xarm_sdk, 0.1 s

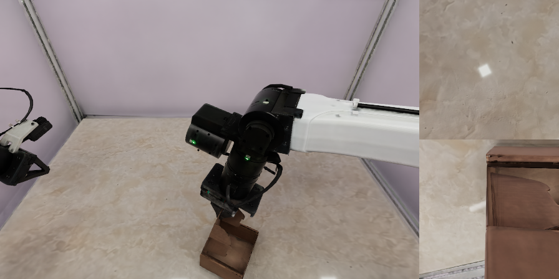R 166 -19 172, 0 23 -97, -45 -87 -20, 1. L 270 394 186, 51 -24 -83, -42 -91 0, 0. Camera -86 4 580, 76 0 -65, 0 -100 0
right.set_servo_cartesian([165.7, -19.1, 172.3, -168.2, 5.8, -26.0])
right.set_gripper_position(11)
left.set_servo_cartesian([270.5, 393.6, 186.3, 179.7, -34.1, -24.9])
left.set_gripper_position(0)

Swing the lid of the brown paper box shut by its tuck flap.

right.set_servo_cartesian([174.3, -2.0, 179.0, -161.9, 5.8, -25.4])
right.set_gripper_position(0)
left.set_servo_cartesian([270.5, 393.6, 186.3, 179.6, -34.0, -24.8])
